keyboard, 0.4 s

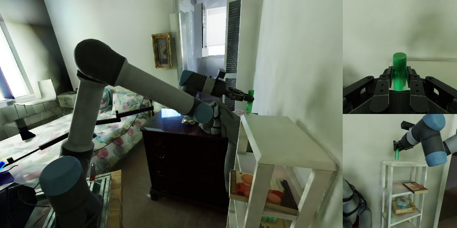R 309 214 644, 91 34 -23, -25 0 -97, 24. Camera 562, -3 37 93, 100 9 0

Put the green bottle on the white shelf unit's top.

> f17 x23
